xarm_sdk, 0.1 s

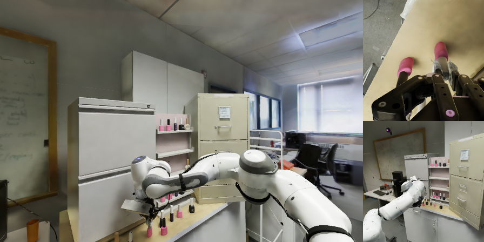R 714 112 65, 13 -21 -97, 86 52 0, 16. Camera 35 452 573, 77 -63 1, -63 -77 -1
arm.set_servo_cartesian([714.1, 111.9, 64.9, 180.0, 14.1, 121.2])
arm.set_gripper_position(159)

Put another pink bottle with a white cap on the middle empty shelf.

arm.set_servo_cartesian([710.6, 108.0, 74.8, 180.2, 14.0, 148.2])
arm.set_gripper_position(3)
